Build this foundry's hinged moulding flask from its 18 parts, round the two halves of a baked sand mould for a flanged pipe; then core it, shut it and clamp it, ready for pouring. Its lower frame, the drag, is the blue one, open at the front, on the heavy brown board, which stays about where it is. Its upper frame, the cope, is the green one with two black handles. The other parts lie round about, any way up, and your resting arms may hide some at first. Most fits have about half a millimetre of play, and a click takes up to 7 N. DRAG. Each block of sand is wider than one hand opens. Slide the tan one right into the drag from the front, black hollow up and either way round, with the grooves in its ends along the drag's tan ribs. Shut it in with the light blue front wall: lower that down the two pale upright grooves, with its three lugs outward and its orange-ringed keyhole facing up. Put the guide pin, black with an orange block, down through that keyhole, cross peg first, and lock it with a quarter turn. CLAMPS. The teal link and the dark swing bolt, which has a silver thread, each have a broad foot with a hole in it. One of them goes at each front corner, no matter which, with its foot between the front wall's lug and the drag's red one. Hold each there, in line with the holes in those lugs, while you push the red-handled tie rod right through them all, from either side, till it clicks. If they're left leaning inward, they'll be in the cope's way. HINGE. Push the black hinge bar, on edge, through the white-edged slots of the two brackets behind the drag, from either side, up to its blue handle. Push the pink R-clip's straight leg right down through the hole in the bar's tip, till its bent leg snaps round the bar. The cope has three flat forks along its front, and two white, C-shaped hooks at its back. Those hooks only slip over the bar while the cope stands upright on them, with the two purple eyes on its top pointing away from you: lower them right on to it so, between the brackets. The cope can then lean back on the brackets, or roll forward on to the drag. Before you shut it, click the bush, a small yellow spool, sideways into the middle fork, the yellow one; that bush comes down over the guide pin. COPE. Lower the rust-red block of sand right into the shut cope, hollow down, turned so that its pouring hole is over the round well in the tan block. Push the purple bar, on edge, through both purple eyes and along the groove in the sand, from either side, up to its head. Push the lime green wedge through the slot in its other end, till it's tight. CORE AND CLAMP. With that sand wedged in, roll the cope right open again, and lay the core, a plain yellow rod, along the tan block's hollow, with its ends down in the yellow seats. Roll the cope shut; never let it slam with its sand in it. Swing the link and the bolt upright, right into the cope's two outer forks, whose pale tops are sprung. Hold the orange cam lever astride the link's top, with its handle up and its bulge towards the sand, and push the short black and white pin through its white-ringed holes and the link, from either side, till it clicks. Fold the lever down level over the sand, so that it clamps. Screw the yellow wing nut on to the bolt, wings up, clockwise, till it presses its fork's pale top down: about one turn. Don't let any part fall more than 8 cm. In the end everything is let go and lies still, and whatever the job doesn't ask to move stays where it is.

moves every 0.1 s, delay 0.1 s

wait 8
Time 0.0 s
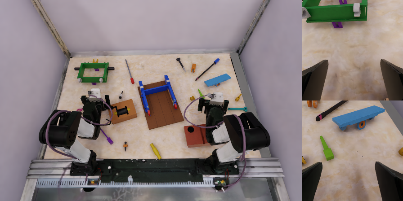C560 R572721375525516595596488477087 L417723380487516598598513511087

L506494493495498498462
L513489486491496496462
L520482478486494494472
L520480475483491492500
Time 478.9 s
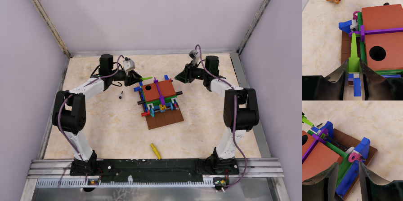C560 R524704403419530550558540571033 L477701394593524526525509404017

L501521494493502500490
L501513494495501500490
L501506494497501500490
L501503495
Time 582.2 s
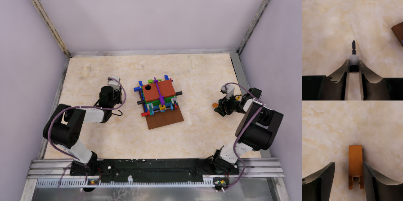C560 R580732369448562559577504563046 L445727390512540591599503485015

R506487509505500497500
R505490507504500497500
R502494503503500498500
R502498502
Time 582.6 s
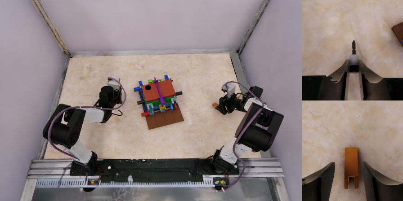C560 R581729371449561561577500564046 L445727390512540591599503485015

hold
hold
hold
hold
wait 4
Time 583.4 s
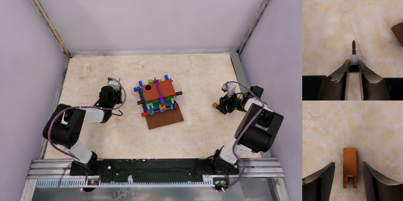C560 R581729371450561562577498564046 L445727390512540591599503485015

hold
R498502501494500496500
R497502501489500492500
R496502502484501487500
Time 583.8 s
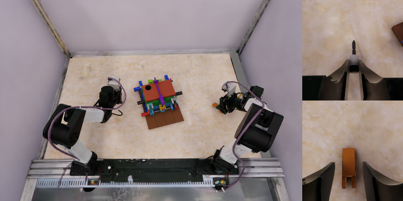C560 R582728372451561562577497564046 L445727390512540591599503485015

R495505499479501485500
R496509493475503484500
R500512490472505484500
R501514487471506483500
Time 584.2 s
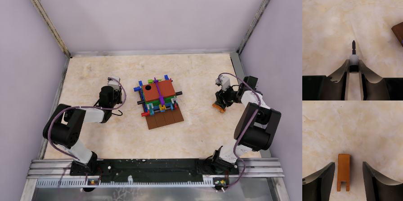C560 R580726377458573554573492567046 L445727390512540591599503485015

R501515485470507482500
R501513484470507481500
R502511484470507480500
R503509484470506479500
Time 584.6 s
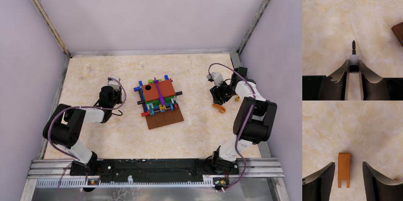C560 R578727378471588538573494568046 L445727390512540591599503485015

R504508482470506478500
R504507481471506478500
R505505480471506477500
R506504480471506477500
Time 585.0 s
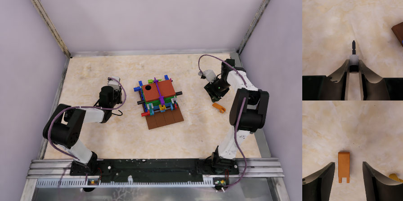C560 R577729380487597520573496568046 L445727390512540591599503485015

R506502480471505476500
R506501479471505476500
R506499478471504476500
R506496478471504475500
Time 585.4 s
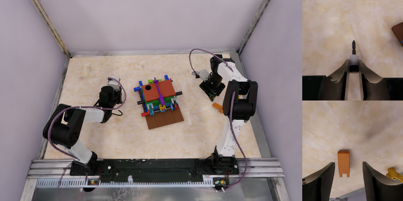C560 R576730382503600501574497568046 L445727390512540591599503485015

R507494478471503475500
R508493477477502479500
R508492475482502484500
R509490474487501488500
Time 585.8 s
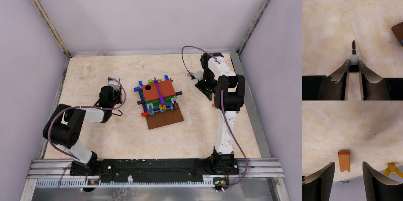C560 R575732382517597483574499567046 L445727390512540591599503485015

R509489480491501490500
R508491485493500491500
R507491486494500491500
R506492488494500493500
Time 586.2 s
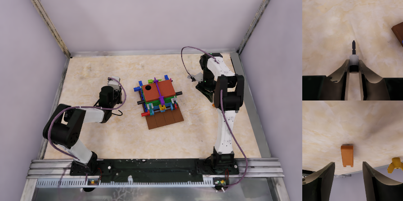C560 R576731379521595478575499566046 L445727390512540591599503485015

R504494491495499495500
R502497494497499497500
R501499498
hold
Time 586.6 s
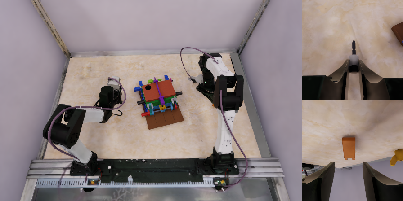C560 R577729376526593474575498566046 L445727390512540591599503485015

hold
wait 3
R502509497501500502500
R505516494502500504500
R506521491502500505500
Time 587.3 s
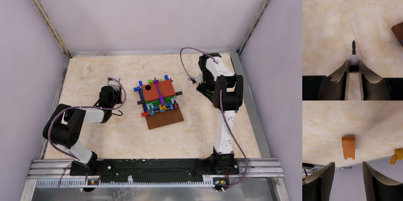C560 R578730376527592473575498566046 L445727390512540591599503485015

R506516495504499505500
R506510502507500505500
R505505506508499505500
R504503506508499505500
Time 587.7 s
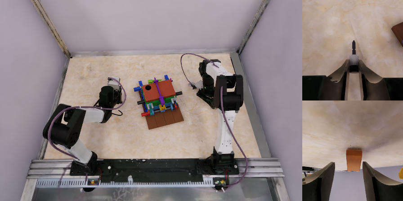C560 R579737372526592470575501566046 L445727390512540591599503485015

R503501505507499504500
R503502504506500504500
R503502504506500503500
R503503503506500503500
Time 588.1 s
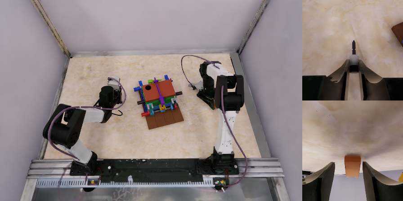C560 R579740372525593472575500567046 L445727390512540591599503485015

R503501503505500503500
R503498504505500503500
R502498504505500503500
R502498504505500504500
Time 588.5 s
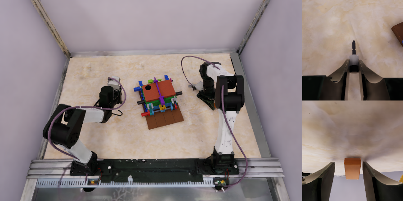C560 R579741372525593472575500567046 L445727390512540591599503485015

R502498504505500504500
R502498504504500503500
R503498504504499503500
R501498504503499502500
R500498502
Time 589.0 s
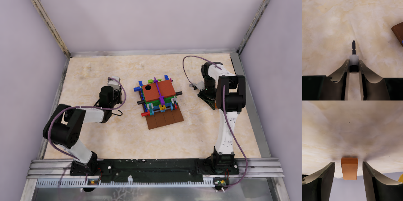C560 R581741372523594475575499567046 L445727390512540591599503485015

R499498501
hold
R500499498
R500499498
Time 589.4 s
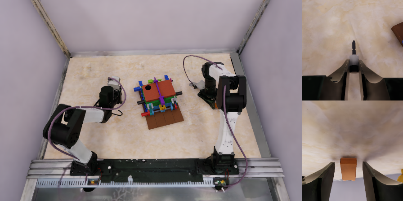C560 R580740373522595477574499567046 L445727390512540591599503485015

R500499498
R500499498
R500499498
R500499498
R500499498
R500499498499500499460
R500499499499500499460
R500499499499500499466
R501499499499501500478
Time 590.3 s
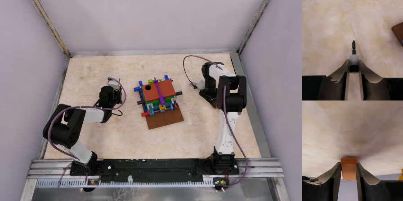C560 R580740373522595477574500567023 L445727390512540591599503485015

R501499499499501500477
R501499500500500500478
R500493501
R500487501
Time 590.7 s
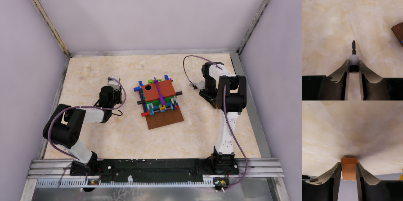C560 R580740372522595476574500567023 L445727390512540591599503485015

R500476501
R500467503
R500471505
R500480504
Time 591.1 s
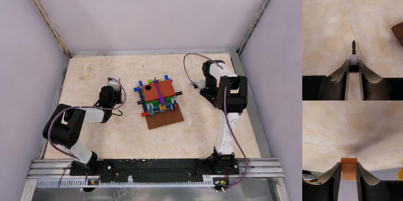C560 R580734372522595476574500567023 L445727390512540591599503485015

R500491501
R500497501
R500498502
R500498503
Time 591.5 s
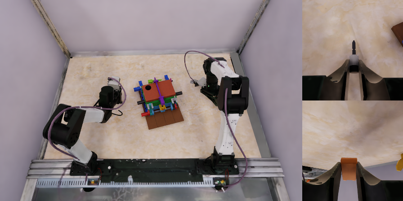C560 R580732372522595475574500567023 L445727390512540591599503485015

R500499504
R500499503
R500500502
hold
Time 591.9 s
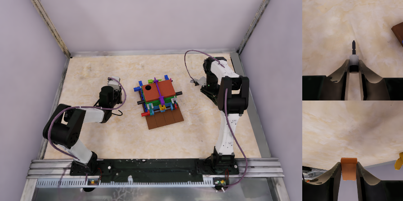C560 R580731373522595476574500567023 L445727390512540591599503485015

hold
R491489499504501502490 L504493495501505500490
R482478499509502504490 L508486490501510499490
R473467498513503507490 L511480485501514498490
R464462496517504509490 L513481479500518499490
R459465493517505511490 L513491474498520500490
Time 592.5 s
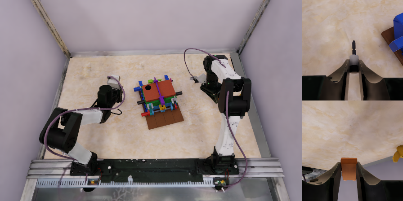C560 R576722374519597488575494566023 L448718389522533592597500476015

R464478492513505511490 L511504473495519502490
R462485495514505512490 L513509470494521503490
R459487497516506513490 L515509469495523502490
R465493499514505511490 L511509473495519502490
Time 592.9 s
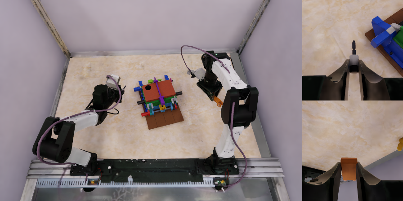C560 R568713370512599499577491564023 L452714384536532588593499462015

R460489502518505513490 L513507472496521501490
R458488505521506514490 L515506470496523501490
R466495506516505511490 L512509473496519502490
R461491508519505513490 L514507471496520501490
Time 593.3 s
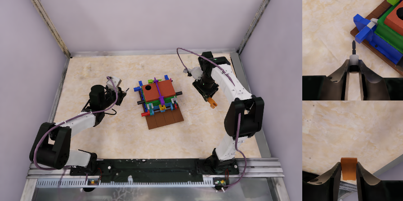C560 R557707367503599515579489560023 L456710378553531579583499444015

R458490510521506514490 L516507469497522501490
R452490507523506515490 L518506465496526501490
R447485508526506517490 L519503464497528500490
R446481512528507518490 L520502463497529500490
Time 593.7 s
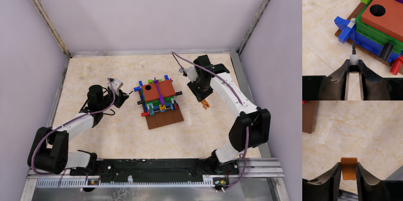C560 R548704365496595530582486556023 L460709373566530569573499431015

R447482514528508518490 L521499464498529499490
R447482515528508518490 L522498465499530498490
R448481516528509518490 L522495466500530498490
R449479517529510518490 L522500466500531497490
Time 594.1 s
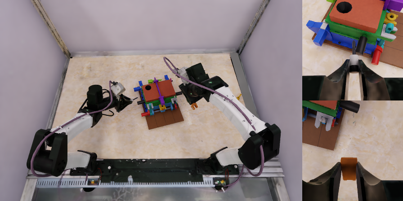C560 R534698363484585550585486551023 L465708365581529551554498416015

R450476518530510519490 L522506465500531498490
R450473518530511519490 L516510472498523498490
R450472517531511520490 L511511479497516499490
R450470517531511520490 L506507485497510499490
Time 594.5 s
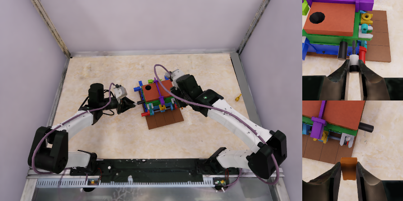C560 R521694362477570568588485545023 L469707359591526533534500406015

R451470516531511521490 L504506489497507500490
R452470516531512522490 L503507490496506500490
R452470515531512523490 L503508491495505500490
R452475513531512523490 L502506493496504500490
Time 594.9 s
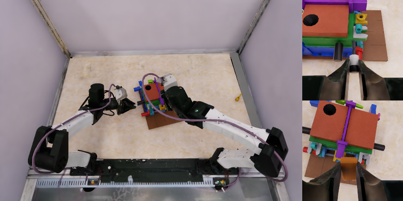C560 R507690361472549583591486539023 L470708357592526529530500405015

R454481513529511522490 L502504495497503500490
R466485512523510519490 L501501498
R473487511521509517490
R479487509519507516490
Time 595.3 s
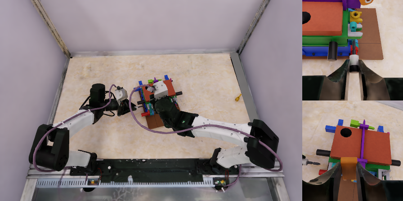C560 R494688362473525593595491530023 L470709356593526525526497404015

R480492506517506515490
R482497503514504512490
R485496502513504511490
R489496501510503510490
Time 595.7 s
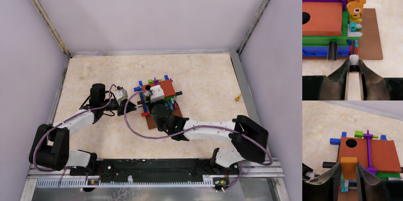C560 R490689363475514596596494526024 L471709355593526524526497404015

R493498501508502508490
R496502500506501507490
R497506500505501505490
R497509499504500504490
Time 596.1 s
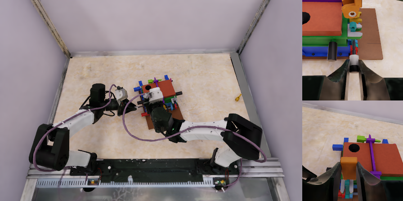C560 R488688363476507597597497524024 L471709355593526524526497404015

R497507499503500503490
R497504498503500503490
R497501498503500504490
R497502498503499503490
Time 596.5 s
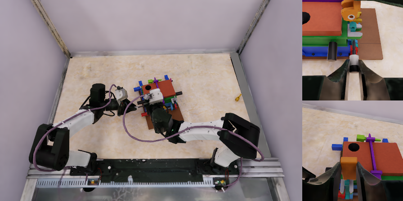C560 R488690363477506597597498523024 L471709355593526524526497404015

R497503498502499503490
R497504498502499502490
R497503498
R497499499502499503490
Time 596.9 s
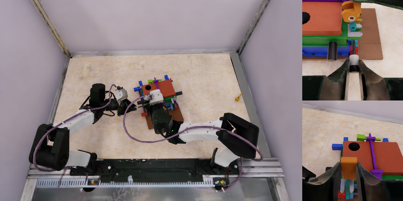C560 R488691363477506597597498523024 L471709355593526524526497404015

R498495500502500504490
R499493501502500504490
R499496501
hold
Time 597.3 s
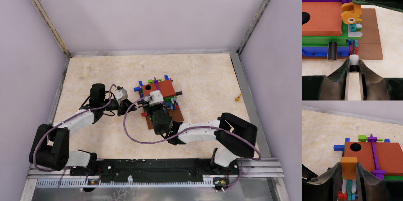C560 R487690363476503597597500524024 L471709355593526524526497404015

hold
R500502500
R500502500
R500502500
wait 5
R500503499
R501506498
R501507498
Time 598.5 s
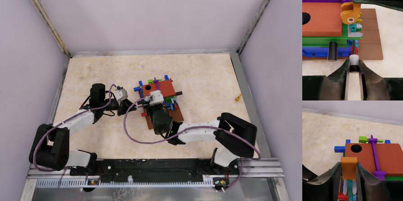C560 R487690363476503597597501524024 L471709356593526525526497404015

R500507497
R499504498
R499501498
R500499499
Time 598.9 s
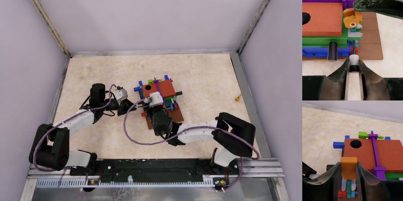C560 R487693362476504597597498524024 L471709356593526525526497404015

R500500499
R500501499
R500502499
R500502499
